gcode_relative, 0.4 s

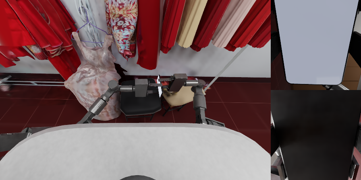R 487 -173 282, -1 100 0, 0 0 -100, 76. L 444 -169 280, 0 -100 0, 0 0 100, 75. Base. Camera 65 2 826, 56 0 -83, 0 -100 0

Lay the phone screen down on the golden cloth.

T1 G91 G1 X-0.2 Y-0.1 Z0.2 A0.2 B-0.1 C-0.1 S60.4
T2 G91 G1 X0.0 Y0.0 Z0.0 A-0.1 B-0.2 C0.0 S94.0
